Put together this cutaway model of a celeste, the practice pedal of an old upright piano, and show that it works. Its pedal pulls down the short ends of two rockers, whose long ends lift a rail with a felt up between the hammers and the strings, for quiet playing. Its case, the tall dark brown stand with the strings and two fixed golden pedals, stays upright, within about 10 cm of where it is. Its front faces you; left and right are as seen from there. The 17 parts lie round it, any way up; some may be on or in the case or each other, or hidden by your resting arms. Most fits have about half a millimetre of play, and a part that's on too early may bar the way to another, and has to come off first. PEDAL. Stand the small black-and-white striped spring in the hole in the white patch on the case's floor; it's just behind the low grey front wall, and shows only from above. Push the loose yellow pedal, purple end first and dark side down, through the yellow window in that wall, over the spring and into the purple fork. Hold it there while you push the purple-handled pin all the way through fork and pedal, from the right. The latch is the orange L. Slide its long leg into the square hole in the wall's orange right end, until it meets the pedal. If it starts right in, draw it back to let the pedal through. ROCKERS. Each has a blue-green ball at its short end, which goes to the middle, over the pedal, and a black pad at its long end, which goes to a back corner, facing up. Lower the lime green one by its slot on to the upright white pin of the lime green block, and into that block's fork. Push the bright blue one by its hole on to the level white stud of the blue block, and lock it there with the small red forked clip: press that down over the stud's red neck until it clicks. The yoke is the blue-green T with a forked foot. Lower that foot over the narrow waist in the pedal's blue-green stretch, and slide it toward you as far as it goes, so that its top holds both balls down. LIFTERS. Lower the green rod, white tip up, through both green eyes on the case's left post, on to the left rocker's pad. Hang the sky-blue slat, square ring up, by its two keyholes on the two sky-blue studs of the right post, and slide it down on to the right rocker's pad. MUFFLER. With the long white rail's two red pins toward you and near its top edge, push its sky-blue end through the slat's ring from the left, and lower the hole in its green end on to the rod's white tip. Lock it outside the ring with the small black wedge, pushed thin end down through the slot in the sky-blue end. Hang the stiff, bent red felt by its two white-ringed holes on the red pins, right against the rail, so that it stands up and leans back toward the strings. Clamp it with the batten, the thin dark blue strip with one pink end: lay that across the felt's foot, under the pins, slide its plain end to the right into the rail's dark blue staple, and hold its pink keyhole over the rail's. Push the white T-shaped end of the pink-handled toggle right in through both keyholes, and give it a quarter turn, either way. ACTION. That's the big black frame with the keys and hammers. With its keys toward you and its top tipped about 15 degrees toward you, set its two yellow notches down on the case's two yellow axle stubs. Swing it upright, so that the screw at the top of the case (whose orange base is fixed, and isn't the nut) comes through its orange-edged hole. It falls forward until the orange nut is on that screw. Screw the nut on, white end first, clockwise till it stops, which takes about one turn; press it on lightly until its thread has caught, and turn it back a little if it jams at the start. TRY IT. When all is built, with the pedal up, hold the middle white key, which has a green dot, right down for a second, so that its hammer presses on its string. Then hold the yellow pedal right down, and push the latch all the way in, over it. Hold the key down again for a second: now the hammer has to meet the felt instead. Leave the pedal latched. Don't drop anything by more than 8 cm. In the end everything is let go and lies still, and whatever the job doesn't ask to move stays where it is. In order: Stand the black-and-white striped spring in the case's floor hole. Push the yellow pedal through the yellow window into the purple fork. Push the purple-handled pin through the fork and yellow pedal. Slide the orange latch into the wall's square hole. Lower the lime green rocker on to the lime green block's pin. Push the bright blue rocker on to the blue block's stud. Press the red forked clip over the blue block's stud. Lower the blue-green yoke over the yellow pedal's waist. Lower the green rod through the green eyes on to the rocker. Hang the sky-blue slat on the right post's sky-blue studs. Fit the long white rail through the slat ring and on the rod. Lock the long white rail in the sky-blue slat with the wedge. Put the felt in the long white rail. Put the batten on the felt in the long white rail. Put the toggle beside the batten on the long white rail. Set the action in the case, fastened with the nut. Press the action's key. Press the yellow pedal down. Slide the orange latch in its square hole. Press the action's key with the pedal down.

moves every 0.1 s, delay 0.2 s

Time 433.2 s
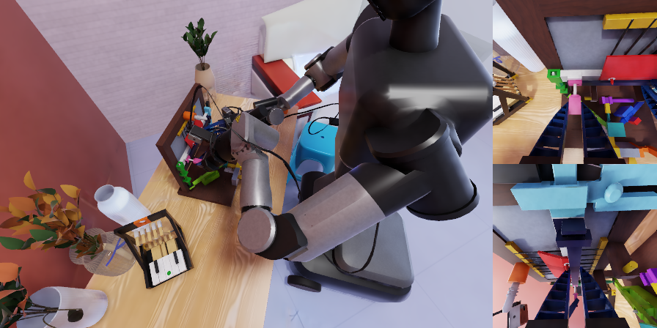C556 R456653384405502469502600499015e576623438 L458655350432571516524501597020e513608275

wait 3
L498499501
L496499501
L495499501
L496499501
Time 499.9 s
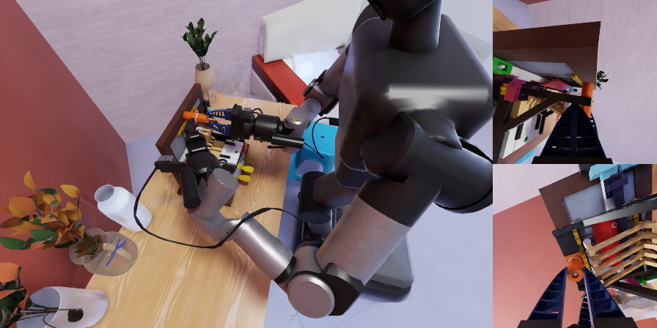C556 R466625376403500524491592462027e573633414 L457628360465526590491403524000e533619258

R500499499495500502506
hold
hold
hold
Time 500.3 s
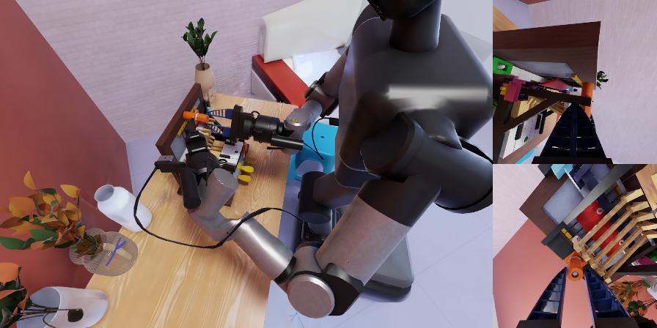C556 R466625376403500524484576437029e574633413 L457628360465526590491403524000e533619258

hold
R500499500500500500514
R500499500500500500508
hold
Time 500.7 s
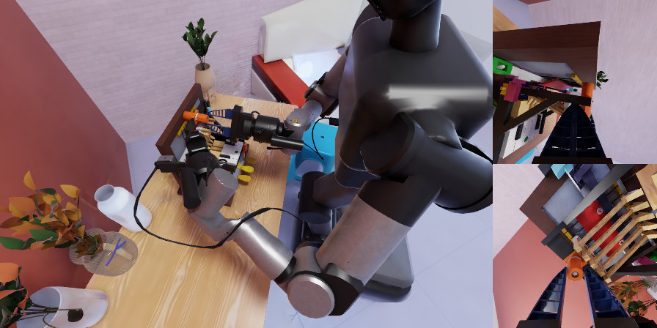C556 R466625376403500524484576437030e574633412 L457628360465526590491403524000e533619258

hold
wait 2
R504500500500496500500 L502498496
R507500499500493500500 L504497492
R508500498500492499500 L504498489
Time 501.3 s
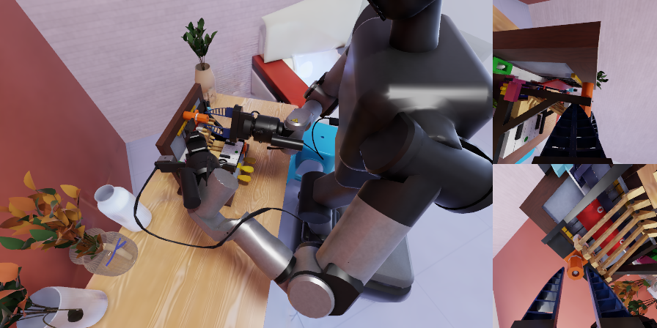C556 R466625376403499523484576437037e575633413 L458628360465525590491403524000e534619258

R508500497500493499500 L503499489
R505499499500496500500 L502499493
R504500500500496500500e500494516 L502499494
R504499501500494500500e500492521 L503499493
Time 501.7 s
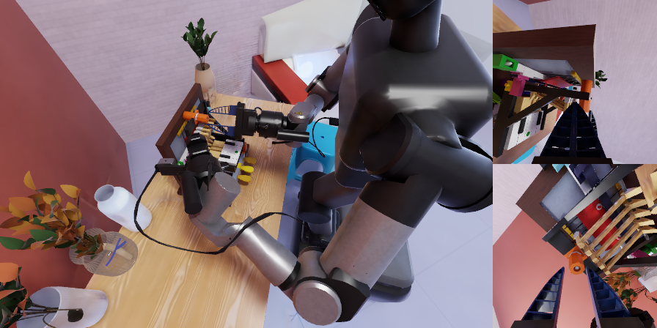C556 R469624375401500514491576436037e577632421 L459627357465525590491403524000e535619255

R504497502500493500500 L502499492
R504497502500494500500 L502499492
R504498503500495500500 L502499493
R504499502500495500500 L502499494
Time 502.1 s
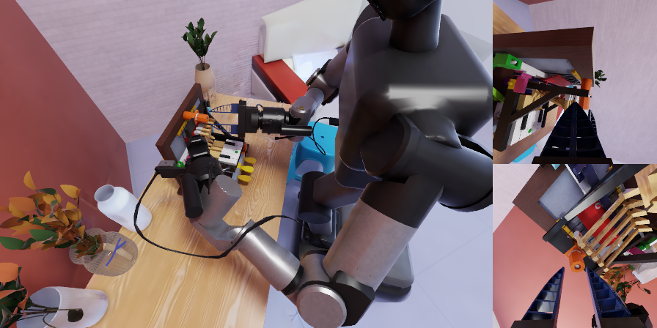C556 R470624376400500507496576435037e578630427 L460627355465525590491403524000e536619254

R503499502500496500500 L502499495
R502500502 L502500496
R502500502500497500500 L501500497
R503499502500496500500 L500500498
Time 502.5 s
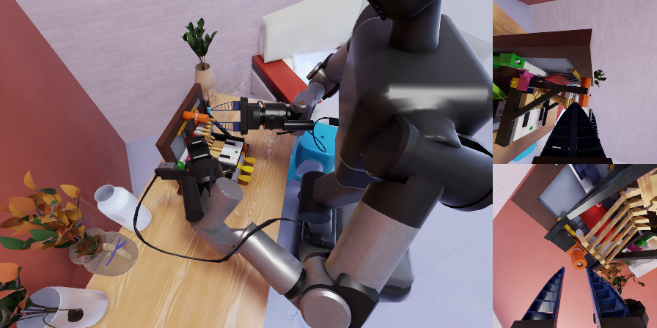C556 R472623376400500500500576435037e579627433 L460626353465525590491403523000e538618253

R503499504500496500500
R503498503500495500500
R503499503500495500500
R504499503500495500500
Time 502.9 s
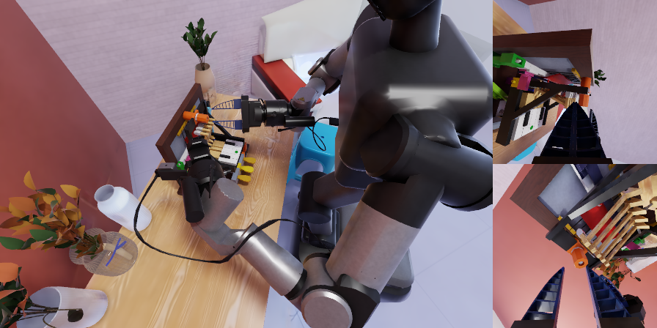C556 R473622377400500494503576435037e581624438 L461626352465525590491403524000e538618252

R504499503501496500500
R503499503501496500500
R502499502500497500500
hold
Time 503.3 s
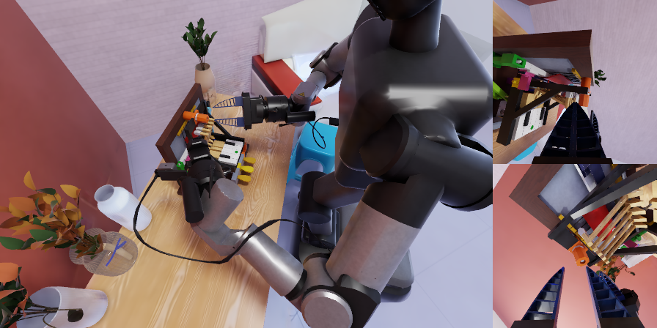C556 R474622378401499488507576436037e582621443 L461626352465526590491403524000e538618252

hold
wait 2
R499502503500500499500e501497503
R497504514502500496500e502491510
R494505527505500494500e504483519
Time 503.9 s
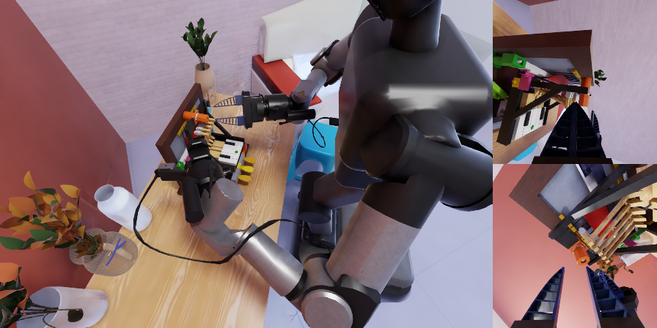C556 R474622379401500486509576436037e583619445 L461626352465526590491403524000e538618252

R492503537506501494500e505476524
R493500541507501493500e506470527
R495495540507500493500e507466527
R497488536507499494500e507465525
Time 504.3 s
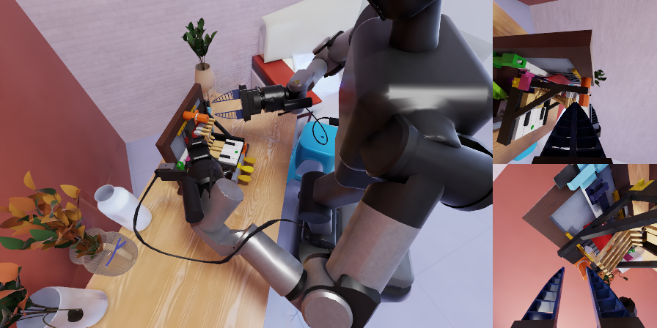C556 R472625390401511487516579440037e584612452 L461626352465526590491403524000e538618252

R499487529506499495500e506467520
R500487521505499497500e505473515
R500491511503499498500e503483509
R500494504e501493504
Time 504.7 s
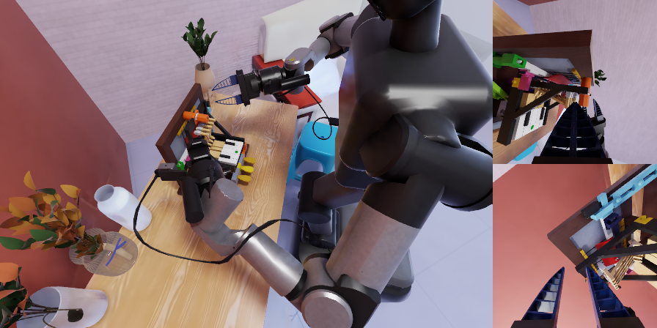C556 R472622403403521487525581447037e587599461 L461626352465526590491403524000e538618252

R500497500
hold
hold
hold
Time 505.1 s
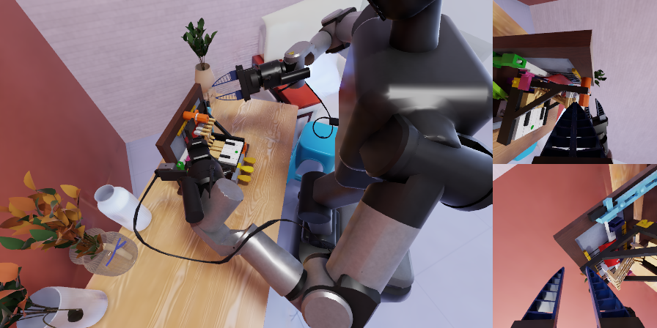C556 R472620405403523487526582449037e588596463 L461626352465526590491403524000e538618252

R499501501e500500500
R499507503502500498500e500500500
R499516506503501496500e500501500
R499522509504501494500e499502499
R499530510505501491500e498502499
R500535512505501490500e498502499
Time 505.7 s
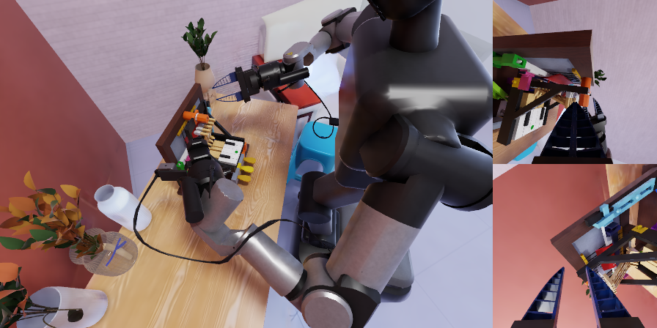C556 R472623406404525487528582451037e588596463 L461626352465526590491403524000e538618252

R502539513505500488500e497503498
R504544513506500486500e497503498
R506544514506500486500e496504498
R509548512506498485500e496504498
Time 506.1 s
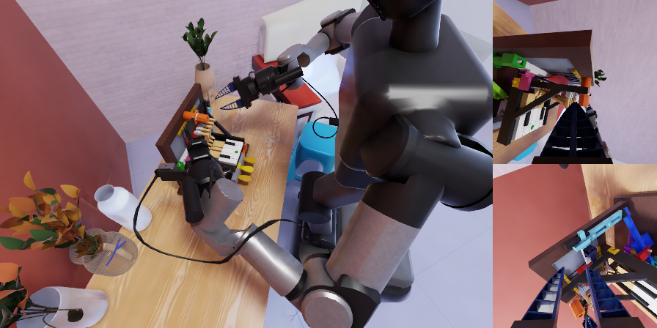C556 R473640411410543490543580458037e587597462 L461626352465526590491403524000e538618252

R512549511505497484500e496504498
R515547509504497484500e496504497
R517545506503496484500e496504497
R519544504501495484500e496504497
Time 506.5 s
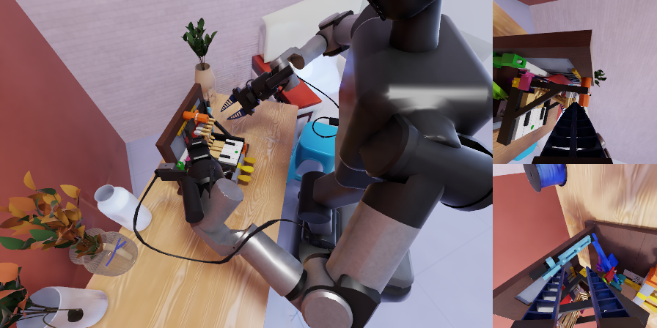C556 R477660415423563491562571467037e585598461 L461626352465526590491403524000e538618252

R520540502500494485500e496504497
R521536499499493486500e496504497
R520532496497493487500e495504497
R519528494496493488500e495504497
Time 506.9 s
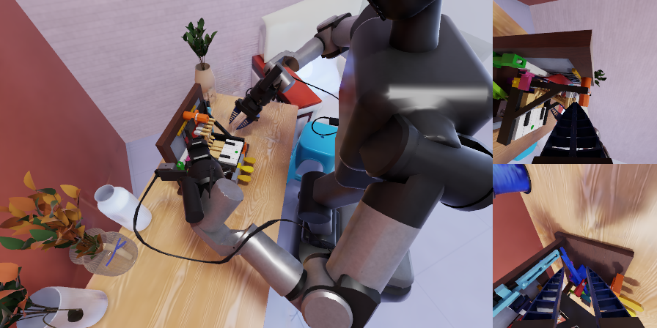C556 R485675416438577487577558473037e584600461 L461626352465526590491403524000e538618252

R517523493495494490500e495504497
R516519491494494491500e496503497
R514515490494494493500e496503497
R511511490494495495500e496503497
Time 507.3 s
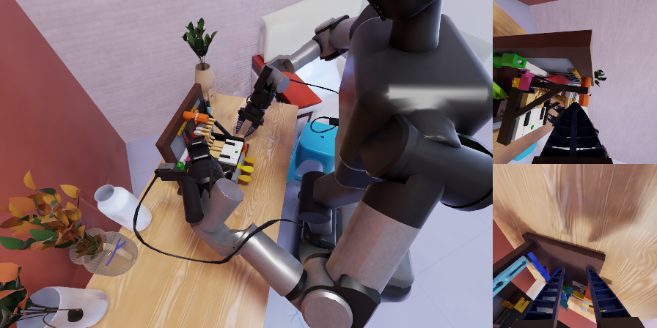C556 R493687413454585476588542480037e582601459 L461626352465526590491403524000e538618252

R508508490493495496500e496503497
R506506491493496496500e495503497
R503504492494497497500e496503497
R503502492494497499500e497502498
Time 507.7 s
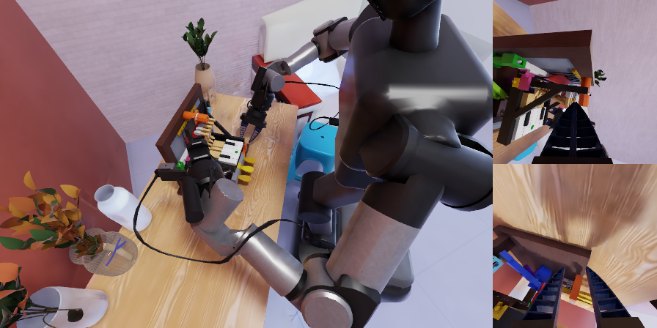C556 R499692407465586462594532485037e581603458 L461626352465526590491403524000e538618252

R502501494495498499500e498501499
R501502497497499499500e498501499
R500501497497499500500e498501499
R500501497e499501499
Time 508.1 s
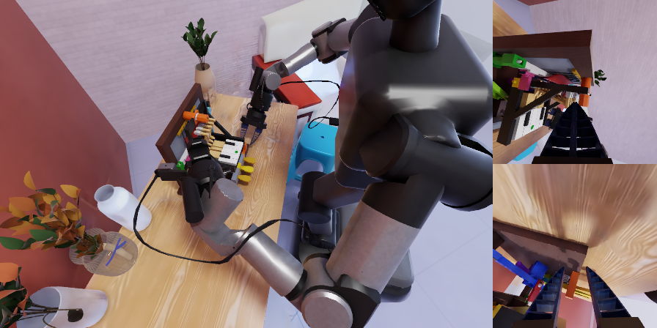C556 R500692404468583454595529486037e580603458 L461626352465526590491403524000e538618252

Re499501499
hold
hold
hold
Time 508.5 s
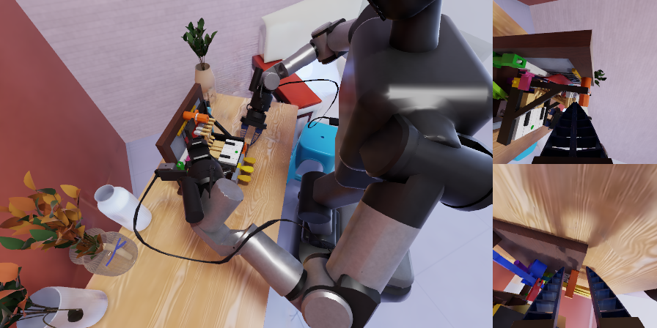C556 R500692403468582452595529486037e579604457 L461626352465526590491403524000e538618252

hold
L502501501e500500500
L506505506498501498500e499500501
L512511511496503495500e497501503
L519514517495505494500e495501506
L524517521495505493500e494502508
L528521524493505491500e493503509
